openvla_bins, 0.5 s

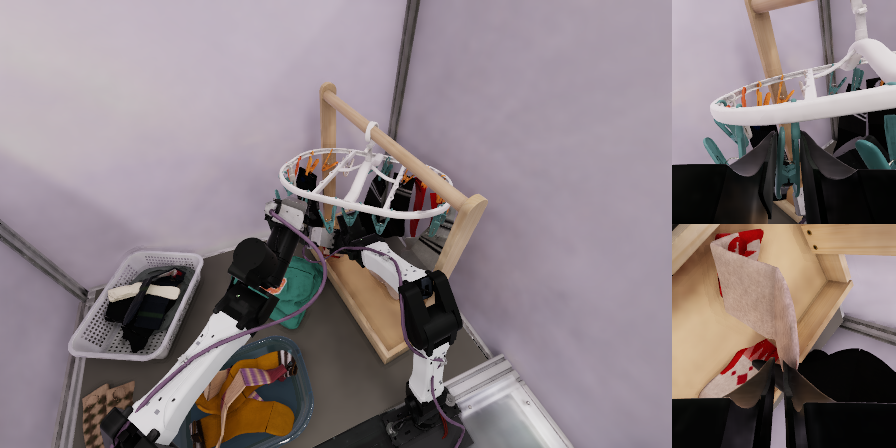R 36 59 994, -30 -2 95, 13 -99 2, 4. L -73 -47 653, 32 -87 37, 94 33 -4, 17. Camera 916, 0 -68 -73

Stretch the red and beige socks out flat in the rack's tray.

132 155 139 143 119 103 0 128 128 128 128 128 128 35
